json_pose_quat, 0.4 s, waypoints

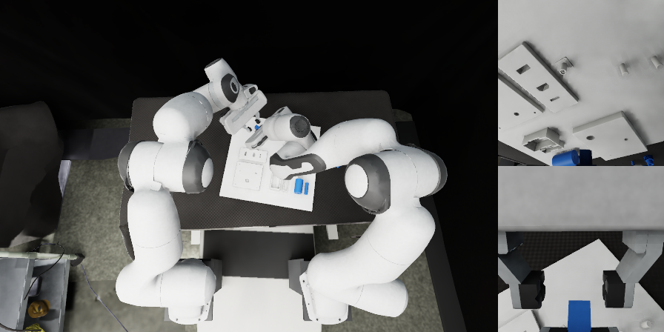R 551 -11 146, 38 40 -84, 73 -69 0, 12. L 570 15 146, -45 -49 -74, 74 -68 0, 38. Camera 48 29 1173, 32 0 -95, 0 -100 0
{"right": {"position": [0.551, -0.011, 0.146], "rotation": [0.113, -0.879, -0.380, -0.263], "gripper": 0.012}, "left": {"position": [0.570, 0.015, 0.146], "rotation": [0.144, 0.855, 0.375, -0.327], "gripper": 0.038}}

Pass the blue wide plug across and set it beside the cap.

{"right": {"rotation": [0.114, -0.879, -0.380, -0.264], "gripper": 0.000}, "left": {"position": [0.569, 0.009, 0.140], "rotation": [0.147, 0.855, 0.374, -0.329], "gripper": 0.040}}
